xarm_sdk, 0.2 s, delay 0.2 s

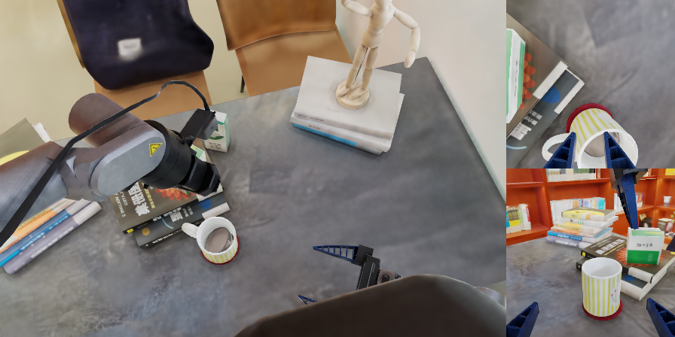R 215 -114 170, 57 82 -11, 82 -57 0, 85. L 420 32 174, 3 -32 -95, -59 -77 24, 21. Camera 141 15 902, 37 -10 -92, -26 -97 0
right.set_servo_cartesian([215.5, -114.3, 169.7, 179.9, -83.9, 55.4])
right.set_gripper_position(717)
left.set_servo_cartesian([420.2, 31.9, 173.9, 165.6, -12.5, -34.2])
left.set_gripper_position(176)

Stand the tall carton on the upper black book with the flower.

right.set_servo_cartesian([215.2, -114.3, 169.5, 180.0, -83.8, 55.3])
right.set_gripper_position(722)
left.set_servo_cartesian([531.1, 1.4, 187.2, 174.7, -32.5, -36.0])
left.set_gripper_position(687)
